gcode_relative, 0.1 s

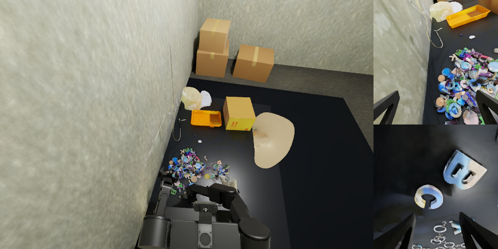R 312 37 46, 3 -13 -99, 97 25 -1, 59. L 434 222 281, 92 0 -40, -13 -95 -29, 99. Camera -53 69 1472, 62 3 -79, 5 -100 0

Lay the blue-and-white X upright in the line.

T1 G91 G1 X5.6 Y-5.6 Z-1.0 A0.9 B0.5 C2.0 S60.5
